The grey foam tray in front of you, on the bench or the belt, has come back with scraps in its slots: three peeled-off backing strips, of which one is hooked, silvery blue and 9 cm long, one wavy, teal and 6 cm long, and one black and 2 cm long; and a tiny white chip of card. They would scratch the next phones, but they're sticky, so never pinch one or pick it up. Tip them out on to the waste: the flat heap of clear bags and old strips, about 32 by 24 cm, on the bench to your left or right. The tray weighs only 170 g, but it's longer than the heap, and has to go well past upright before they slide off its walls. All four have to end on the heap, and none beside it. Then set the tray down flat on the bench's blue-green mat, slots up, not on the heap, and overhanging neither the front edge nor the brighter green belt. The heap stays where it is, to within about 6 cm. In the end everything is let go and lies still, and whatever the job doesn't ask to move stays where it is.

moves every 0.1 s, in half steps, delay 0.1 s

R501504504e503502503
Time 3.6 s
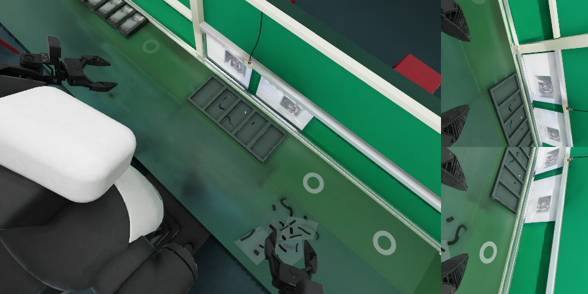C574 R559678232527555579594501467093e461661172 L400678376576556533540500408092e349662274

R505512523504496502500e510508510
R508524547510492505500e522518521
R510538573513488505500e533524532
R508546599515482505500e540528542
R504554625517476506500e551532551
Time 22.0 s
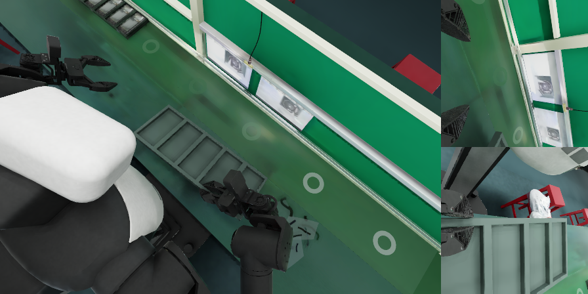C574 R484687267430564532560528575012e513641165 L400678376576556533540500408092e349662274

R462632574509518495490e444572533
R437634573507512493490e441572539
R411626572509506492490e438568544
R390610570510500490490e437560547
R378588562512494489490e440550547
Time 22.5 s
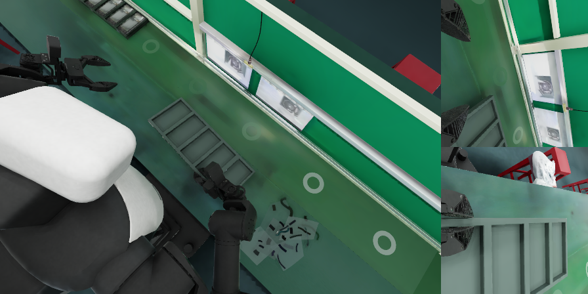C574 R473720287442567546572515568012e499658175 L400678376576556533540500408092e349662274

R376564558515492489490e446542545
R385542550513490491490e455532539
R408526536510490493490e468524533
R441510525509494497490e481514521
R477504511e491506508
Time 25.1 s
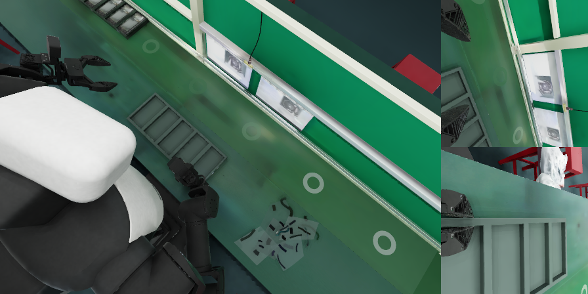C574 R445738300445566551568499574012e486668185 L400678376576556533540500408092e349662274

R501504499
R501504499
R501504499
R501504499
R501504499
R500504497
R500504497
R501504499
R501504499
R500504497
R500504497
R501504499
R501504499497500500540
R500504497497500500540
R501502499499500499540
R504498499499500499540
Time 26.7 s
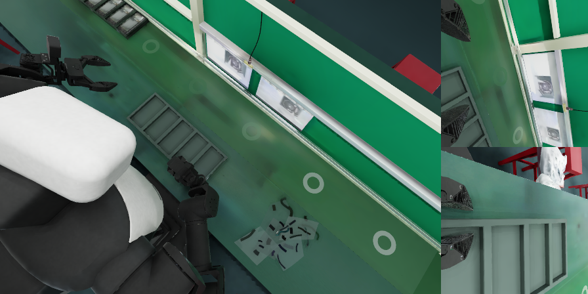C574 R445738300445567550567500574042e486668186 L400678376576556533540500408092e349662274

R500484500500500500540
R499472499500500500533
R499470499500500500520
R499470499500500500508
R501470499
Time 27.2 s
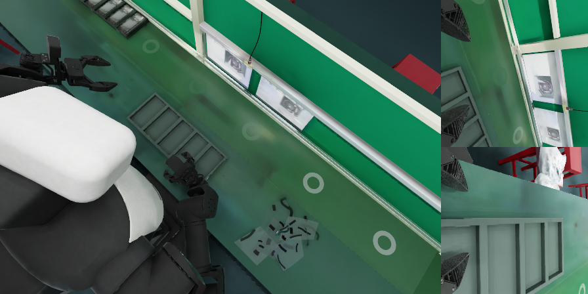C574 R445734300446567551568500574091e486668185 L400678376576556533540500408092e349662274

R501468499
R501468499
R500472497
R500486497
R501496499
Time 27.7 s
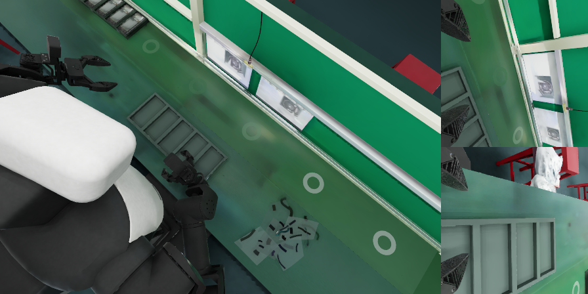C574 R445727300446567551568500573092e486667184 L400678376576556533540500408092e349662274

hold
hold
hold
hold
hold
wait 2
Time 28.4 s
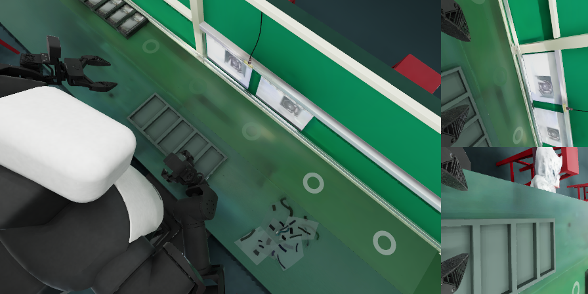C574 R445727300445567550568500574092e486667184 L400678376576556533540500408092e349662274

hold
hold
hold
hold
hold
